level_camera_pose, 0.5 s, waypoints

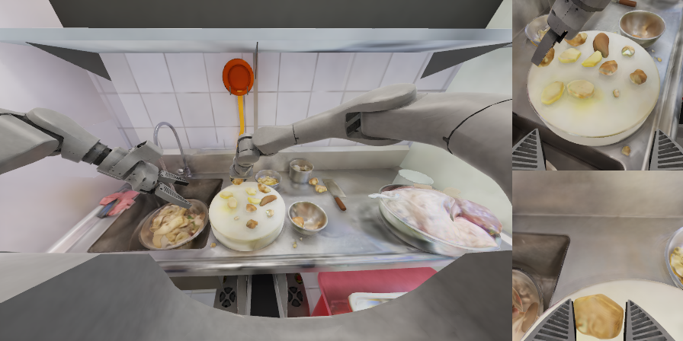R -99 463 617, -21 80 56, 97 14 18, 56. L -256 358 392, 56 78 27, 43 0 -90, 119. Base. Camera 617, 0 55 84, 100 1 0
R475616404479580556597514518056 L436590348556578527543500410119 B500500500

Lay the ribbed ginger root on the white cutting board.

R473624404479580557598513518071
